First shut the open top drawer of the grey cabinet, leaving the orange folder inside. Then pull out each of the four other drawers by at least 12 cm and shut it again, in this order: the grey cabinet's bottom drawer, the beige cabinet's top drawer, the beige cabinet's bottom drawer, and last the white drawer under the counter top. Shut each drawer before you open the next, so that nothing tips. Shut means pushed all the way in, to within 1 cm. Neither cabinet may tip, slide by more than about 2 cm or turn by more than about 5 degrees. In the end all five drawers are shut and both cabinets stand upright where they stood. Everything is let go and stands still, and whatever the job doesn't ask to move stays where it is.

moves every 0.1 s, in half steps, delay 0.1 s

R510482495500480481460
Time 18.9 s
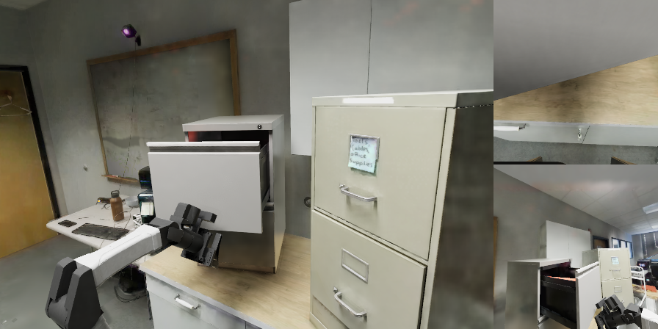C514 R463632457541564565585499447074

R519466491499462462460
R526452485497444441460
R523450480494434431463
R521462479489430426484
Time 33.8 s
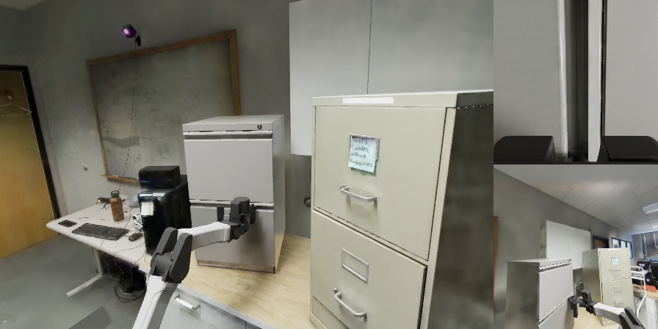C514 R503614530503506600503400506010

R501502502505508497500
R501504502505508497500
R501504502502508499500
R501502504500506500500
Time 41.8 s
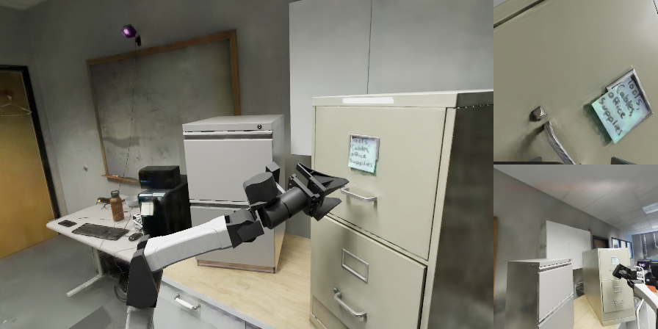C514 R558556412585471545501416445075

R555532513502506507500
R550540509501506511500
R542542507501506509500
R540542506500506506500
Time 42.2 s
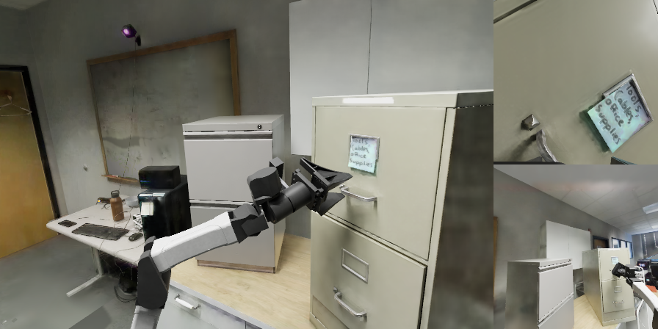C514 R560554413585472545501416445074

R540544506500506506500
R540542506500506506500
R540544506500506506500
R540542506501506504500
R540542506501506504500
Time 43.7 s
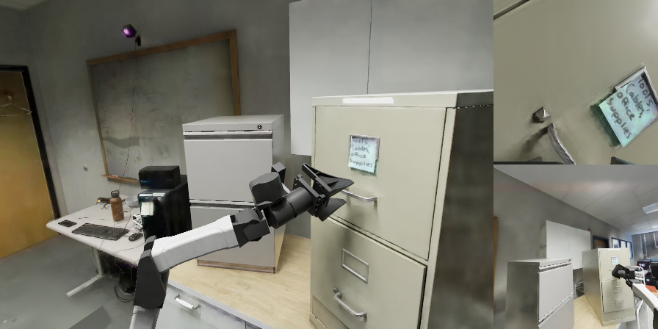C514 R561557414585473545502416445074

R536526505503504505500
R538542505501504509500
R534540504501504509500
R530536505502504507500
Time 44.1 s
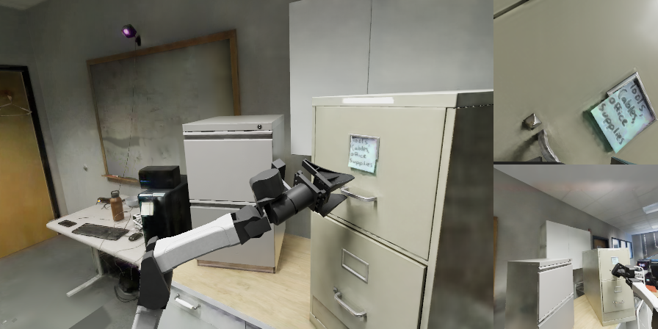C514 R561555414585471544500416445074

R528536504502504507500
R529538502501504509500
R527536502502504507500
R519524500501504504500
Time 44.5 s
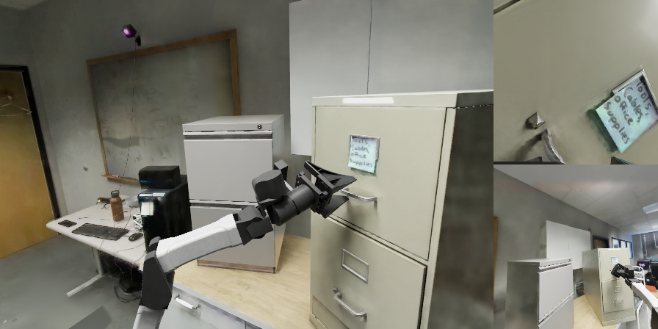C514 R563557414586473544501416445074

R508510500
hold
hold
hold
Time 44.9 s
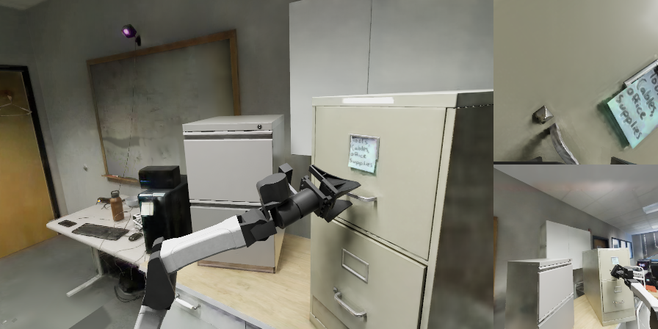C514 R565560414587474542502417445074

hold
R498500499500498500460
R498500499500498500460
R498500499500500500460
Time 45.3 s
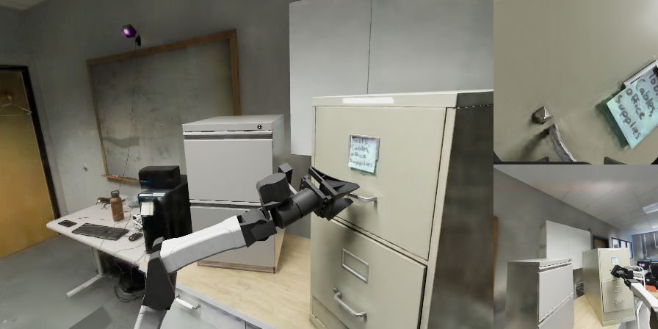C514 R565560414587474542501417445048

R500502500499500502463
R497496497500500500478
R497494497502500499480
R497494497504500499481
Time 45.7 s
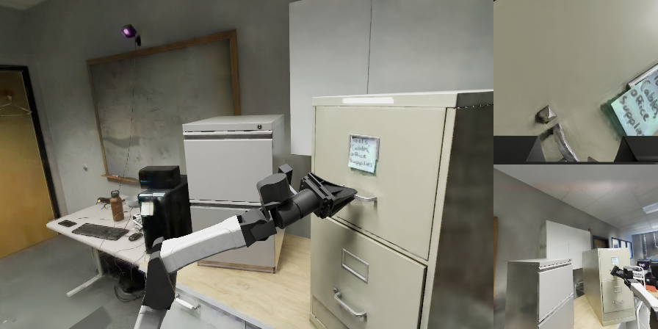C514 R565560415587475543502416446020

R497496497504500499481
R497496495
R497496495
R497496497
R497496497
R497496497
R497496497
R492496493
R488496492
R483496488
R479496487
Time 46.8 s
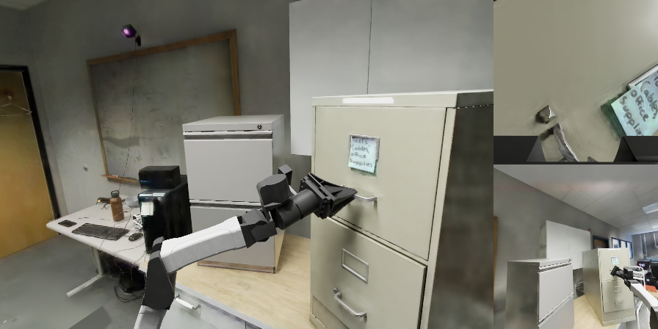C514 R565560415586474543501415447020

R472496483505500504490
R464496481506498506490
R451496475508498507490
R441496474510496509490
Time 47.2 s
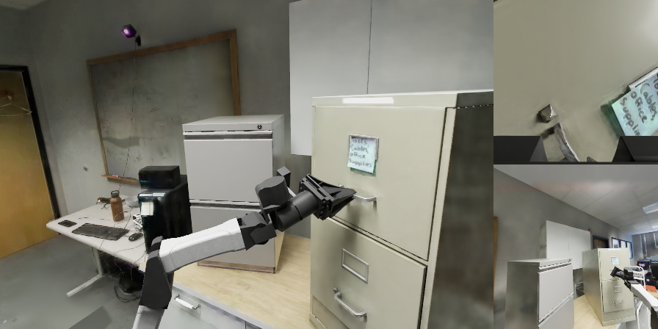C514 R564560414586472543498414449018

R428496468510496509490
R421494463512496510490
R410496458512496510490
R401494455512494508490
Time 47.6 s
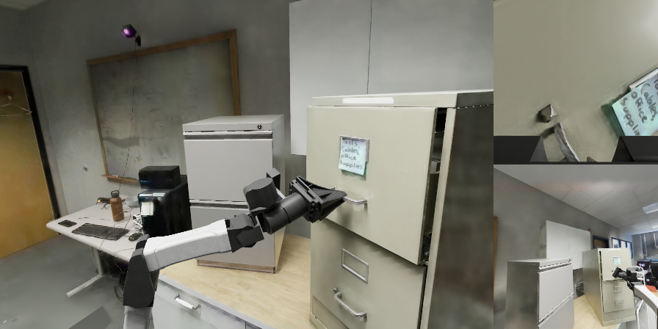C514 R557560410587473542498414449018

R394494451512494508490
R390494450512494508490
R390494450514494509490
R392494450515494507490
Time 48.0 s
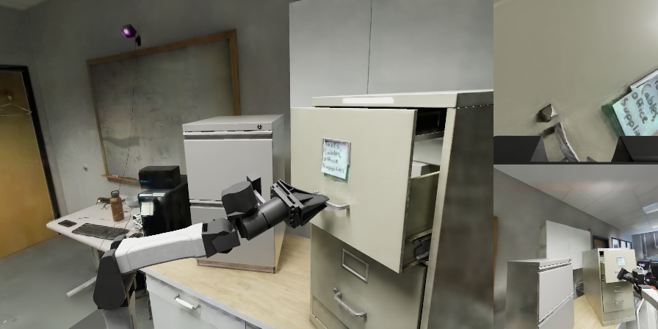C514 R544560404586473543498413450018

R403492456515494507490
R414494461515496507490
R437492472515496507490
R453492482515496507490
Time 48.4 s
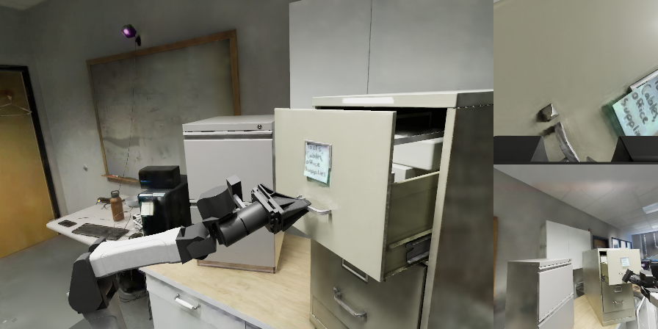C514 R533560399586474544499413450017

R466492488515496507490
R468492488515498505490
R468492488515498505490
R468492488515498505490
R468492488515498505490
R468492488515498505490
R481492494515498505490
R494492500515498505490
R514492510515498505490
R535492517515498505490
R562492529515498505490
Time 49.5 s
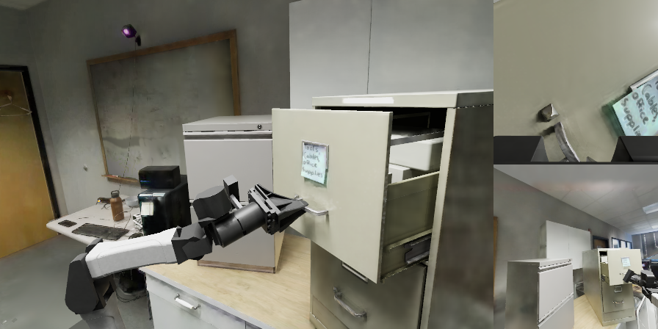C514 R532560398586475544499413451017

R588492542515498505490
R599488547516500503490
R600492548516500503490
R590492542514500502490
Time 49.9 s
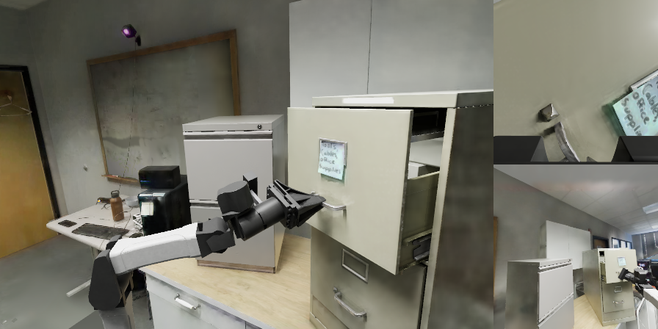C514 R545560405586475544501413450018

R583492538513500504490
R568492531513500504490
R557492526514500502490
R541494517514500502490
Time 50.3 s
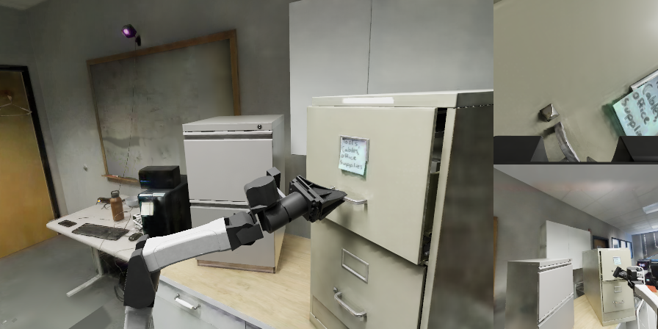C514 R559560412586475544501413450018

R530494511513500504490
R521494506513500504490
R515494505513500504490
R513494504514500502490
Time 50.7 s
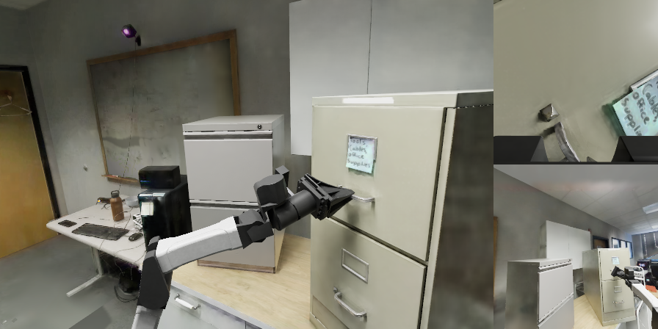C514 R564560414586475544501413450018

R513494504514500502490
R513494504513500504490
R515494505513500504490
R512494502514500502490
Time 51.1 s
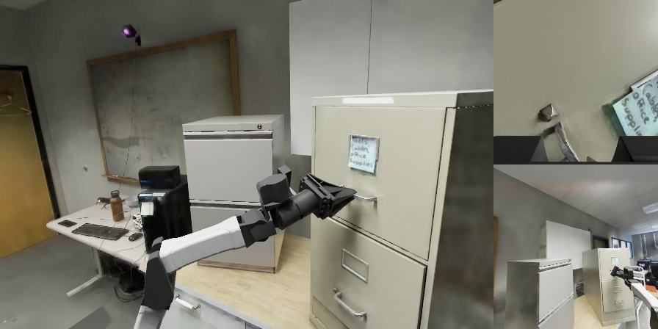C514 R565560415586476544501413451018

R510494501515500500490
R510496503515500500490
R510496503515500500490
R510496501515500500490
R510496501515500500490
R510496501515500500490
R510496503514500502490
R504498499514500502540
R497500495515500500540
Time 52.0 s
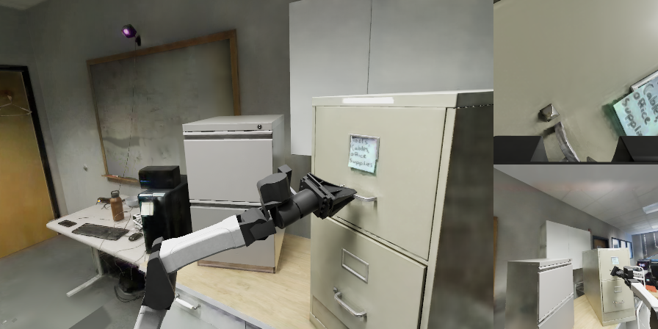C514 R565560415587476544502413450020

R486504491514500502537
R477522487506500506516
R451524475505500506500
R426508463
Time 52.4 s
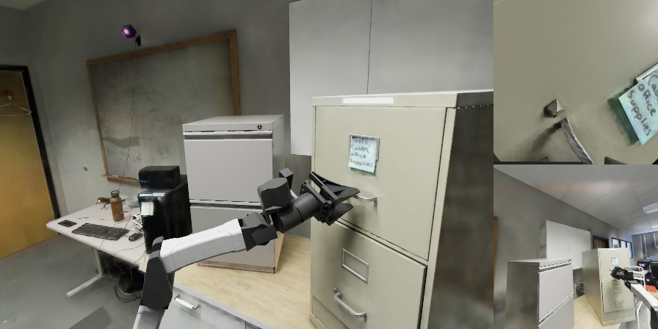C514 R565564414587475543502416446060

R404524458501500502500
R403546454501500504500
R417590462497500510500
R433622473494498513500
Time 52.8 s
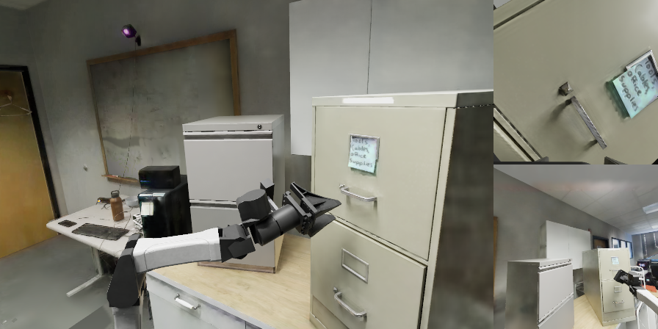C514 R551570409587475542502416446060

R451652483492496519500
R461664484492496520500
R469664484490496520500
R473658485488498517500
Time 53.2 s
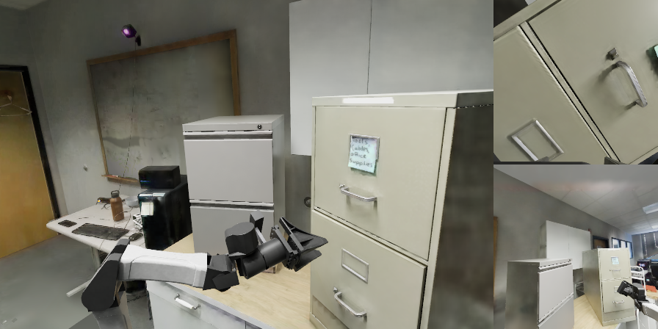C514 R544595406589484543510416447060

R479652487487498515500
R487654488487498515500
R501648490489498515500
R514654494488498519500
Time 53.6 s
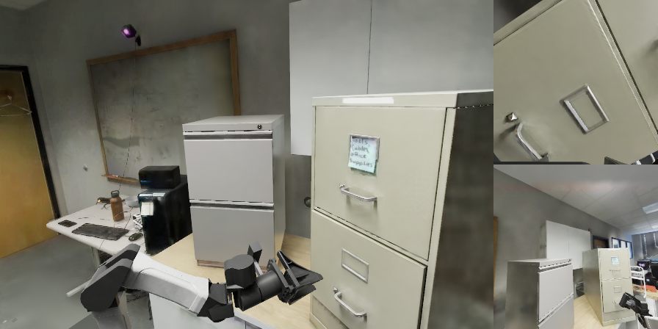C514 R541618405590492543516414451060

R536630507490498518500
R552596516492498512500
R561554525494498506500
R570508530
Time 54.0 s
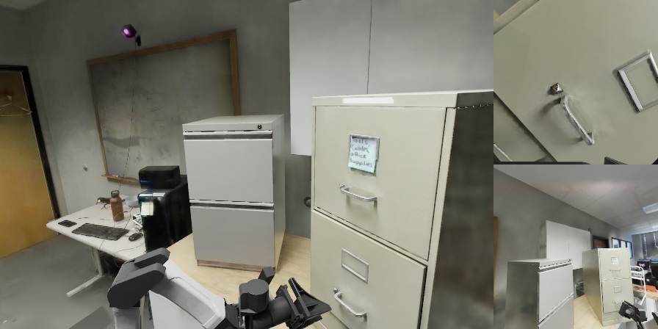C514 R548640406590504543525415454060

R560476531498498493500
R548476521498500493500
R536492513
R533504510
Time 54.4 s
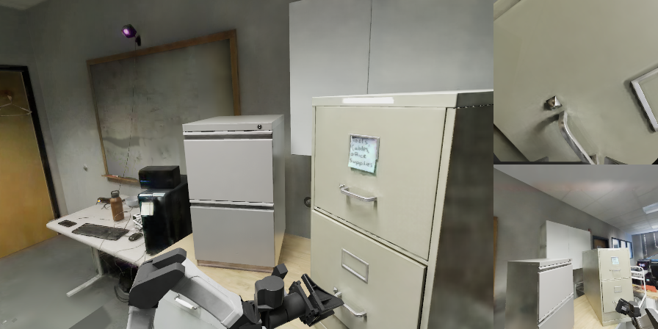C514 R557639411589501545524414455060

R530504511
R530500511
R523496507
R514496502
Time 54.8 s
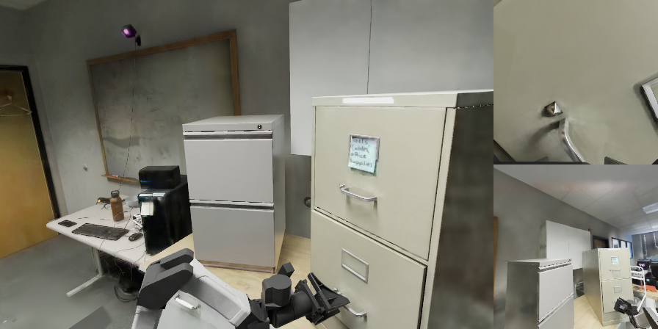C514 R561640413589502545524414455060

R509498499
R506498500
R506498500
R506500500
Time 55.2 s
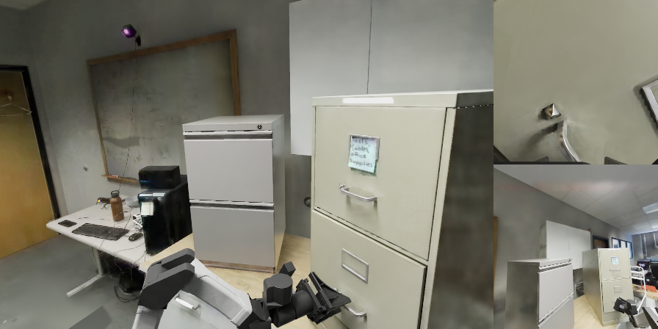C514 R562640413589502545524414455060

R504498499
hold
hold
hold
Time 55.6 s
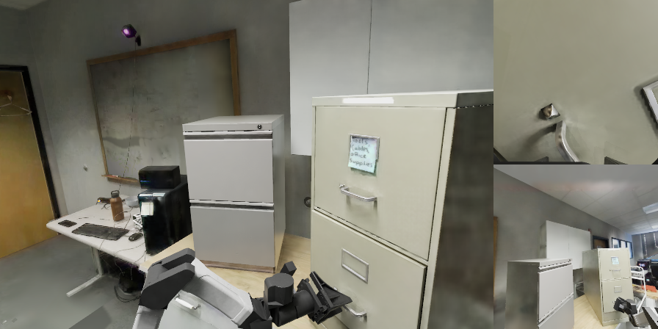C514 R562639413590502544524414455060

R500502500500500500460
R500502500500500500460
R500502500500500500460
R500500500500500500477
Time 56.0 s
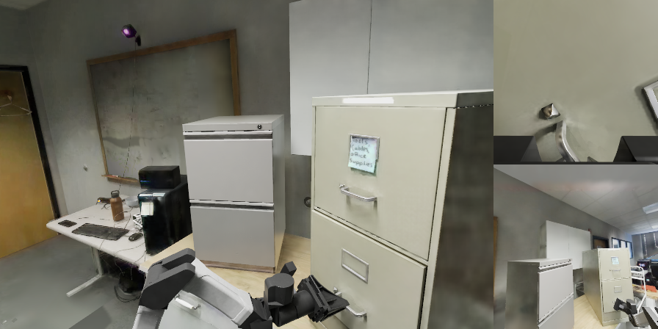C514 R562640413590502544524413456021

R500498500504500501482
R500498500506500502482
R500498500506500502482
R500498500506500502490
